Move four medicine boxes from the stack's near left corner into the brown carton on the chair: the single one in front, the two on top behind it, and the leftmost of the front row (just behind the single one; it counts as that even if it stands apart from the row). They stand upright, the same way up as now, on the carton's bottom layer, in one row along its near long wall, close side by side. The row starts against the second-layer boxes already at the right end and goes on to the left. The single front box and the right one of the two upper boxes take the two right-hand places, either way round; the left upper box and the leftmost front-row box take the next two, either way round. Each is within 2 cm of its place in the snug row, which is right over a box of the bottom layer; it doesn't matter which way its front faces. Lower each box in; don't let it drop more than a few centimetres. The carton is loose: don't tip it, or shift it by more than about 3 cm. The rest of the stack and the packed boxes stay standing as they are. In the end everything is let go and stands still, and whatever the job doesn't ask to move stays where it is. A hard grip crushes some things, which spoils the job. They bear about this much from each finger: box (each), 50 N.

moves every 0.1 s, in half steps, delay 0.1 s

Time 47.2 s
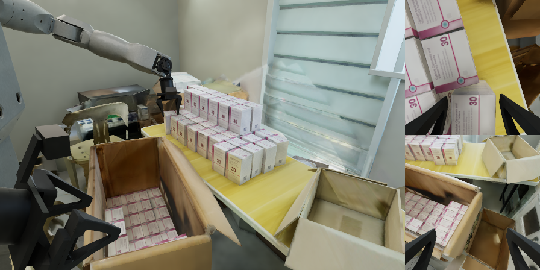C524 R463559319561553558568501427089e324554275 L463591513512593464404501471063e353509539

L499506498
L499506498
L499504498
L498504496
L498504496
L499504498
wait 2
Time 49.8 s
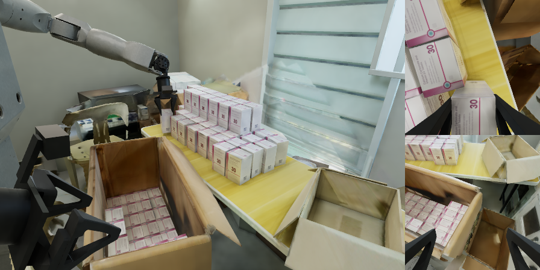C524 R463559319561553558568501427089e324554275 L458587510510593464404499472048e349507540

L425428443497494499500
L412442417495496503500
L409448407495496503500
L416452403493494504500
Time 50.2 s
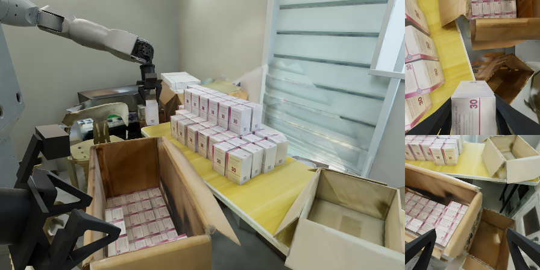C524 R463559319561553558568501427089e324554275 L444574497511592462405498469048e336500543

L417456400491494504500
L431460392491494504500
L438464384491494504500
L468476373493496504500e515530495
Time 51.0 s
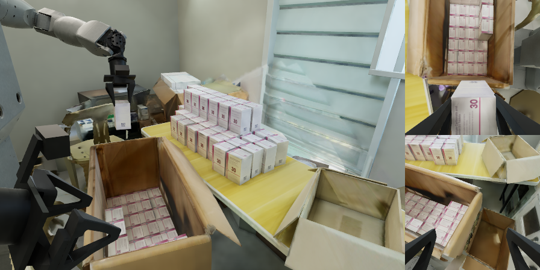C524 R463559319561553558568501427089e324554275 L429563455510589456409491461048e336504542

L545528344495502503500e646558457
L540556355497502504500e643540456
L529574365499504507500e637536452
L525590398502504504500e606540452
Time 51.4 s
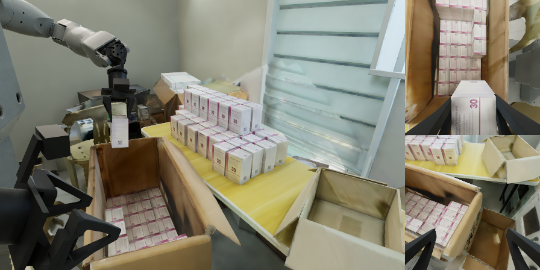C524 R463559319561553558568501427089e324554275 L433571433507588453409487461048e354514536

L516606425504504503500e575546454
L500614451504502504500
L489610465503502505500
L488608477503502505500
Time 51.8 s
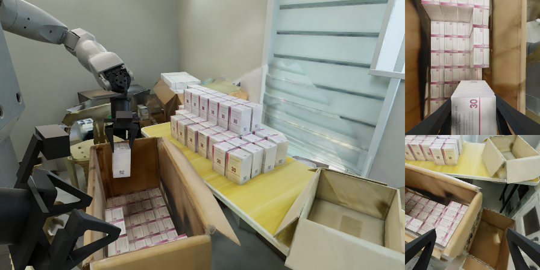C524 R463559319561553558568501427089e324554275 L436590420504590456408486463048e368522528

L491604478503500505500
L495584476502500504500
L491572473500502504500
L494556479
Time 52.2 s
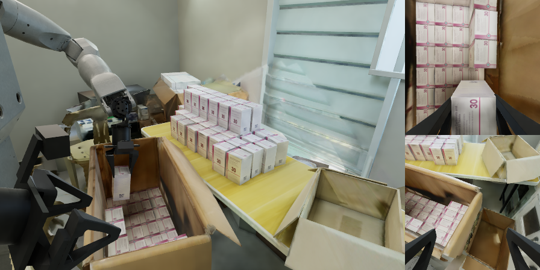C524 R463559319561553558568501427089e324554275 L434610417501591458409484462048e370530523

L499546485501500502500
L499536489
L498530487501502502500
L497524490
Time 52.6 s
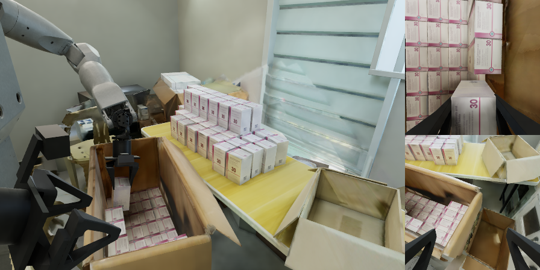C524 R463559319561553558568501427089e324554275 L434619415500591459409483462048e371534520

L497520490
L498514492
L499510494e494516492
L498506496e493512495
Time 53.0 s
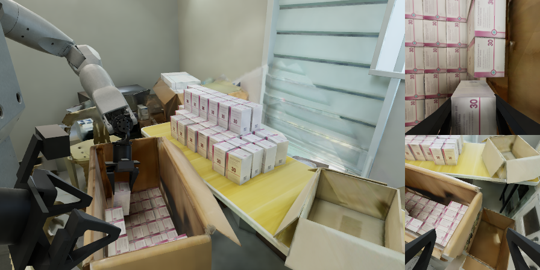C524 R463559319561553558568501427089e324554275 L434622414500591460409483463048e372536518

L496504496
L498500496
L501498497
L501498497
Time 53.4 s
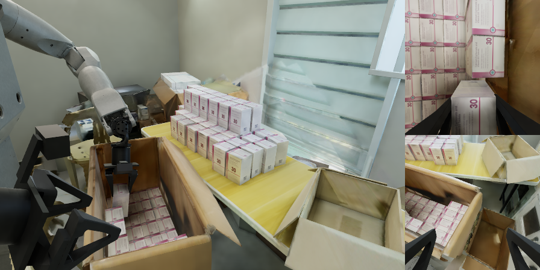C524 R463559319561553558568501427089e324554275 L433624414499591460409483463048e371538517

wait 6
L494510492
L488522486
L484530481
L479534479501500502500
L486530485
L493526490
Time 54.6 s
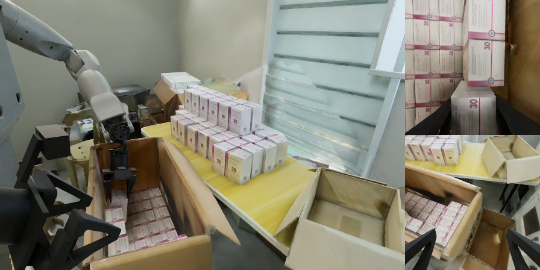C524 R463559319561553558568501427089e324554275 L431628411500591459409483462048e371541515

L497520495e491516491
L498516496e489516492
L494510496
L493506499
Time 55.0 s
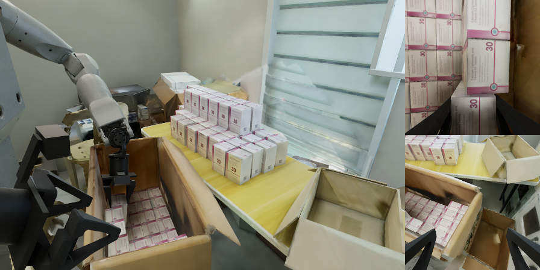C524 R463559319561553558568501427089e324554275 L431631410500592460409483462048e370543513

L496502500
L496502500
L496504500
L496504502
L496502500
L496502500
hold
L498502501500500500514
L500500500500500500509
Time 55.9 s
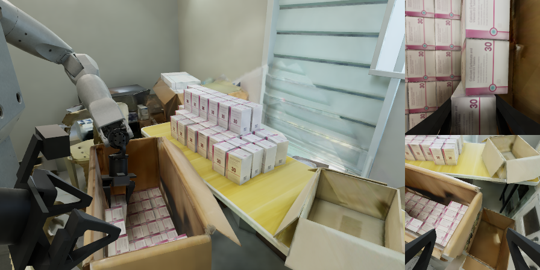C524 R463559319561553558568501427089e324554275 L431632410500592460409483462050e370544513

L501500502500498500505
hold
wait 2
L503484505
L507466510
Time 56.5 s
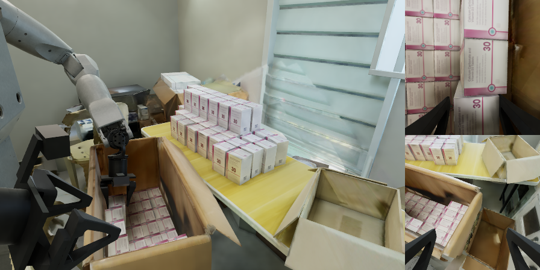C524 R463559319561553558568501427089e324554275 L430632409500592460409483462057e370543513

L512444514499502498500
L512432523498502496500
L518412536498500492500
L521400547499500489500
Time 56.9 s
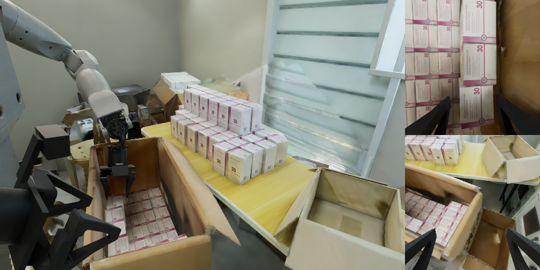C524 R463559319561553558568501427089e324554275 L431622411500591458408483464057e369539517

L520396553499500489500
L523398551499500489500
L517412543498500492500
L513426536498500492500
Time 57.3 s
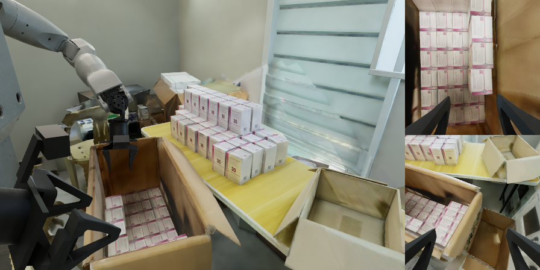C524 R463559319561553558568501427089e324554275 L434602419505590456407488465057e366530525

L512442528499500494500
L509452522499500494500
L509460518e501462520
L506466517e503462519
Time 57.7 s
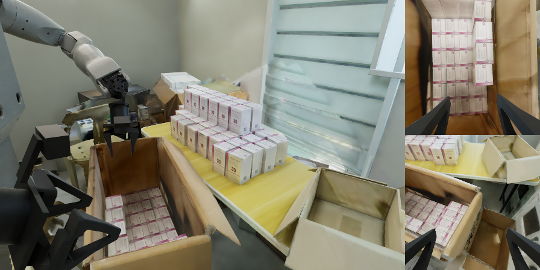C524 R463559319561553558568501427089e324554275 L435592423508589455407491465057e363523530

L512470516502500495500
L513474513501500493500
L506484508
L504488509
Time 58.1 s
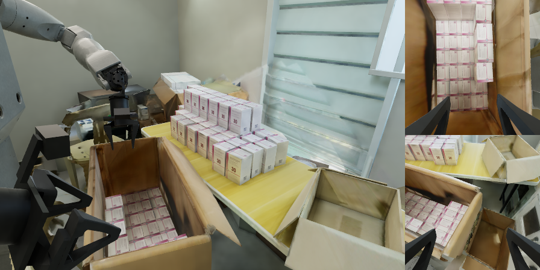C524 R463559319561553558568501427089e324554275 L436588425509589455407492465057e363519532

L505492506
L504492504
L504494503e504488504
L504494503e504488504
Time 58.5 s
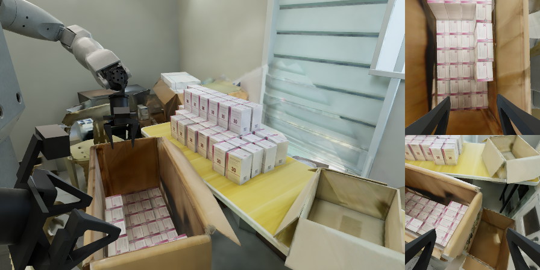C524 R463559319561553558568501427089e324554275 L436587426510589456407493465057e363518533

L506494504
L506496504
hold
hold
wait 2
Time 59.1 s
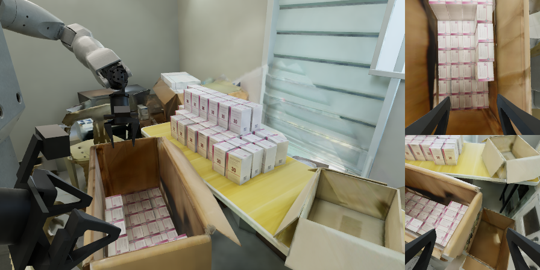C524 R463559319561553558568501427089e324554275 L436586426510589456407493465057e364517533

hold
hold
hold
hold
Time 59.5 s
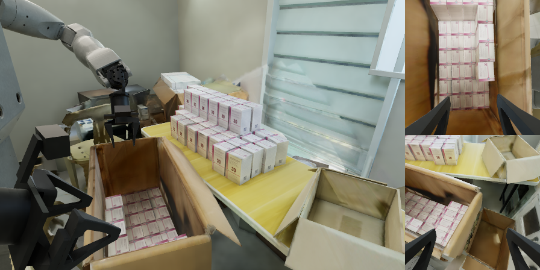C524 R463559319561553558568501427089e324554275 L437586426510589456407493465057e364517533

hold
hold
hold
hold
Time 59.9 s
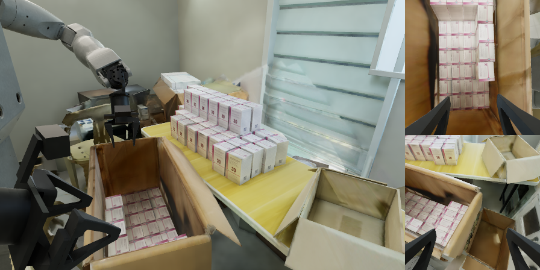C524 R463559319561553558568501427089e324554275 L437586426511589456407493465057e364517533

done
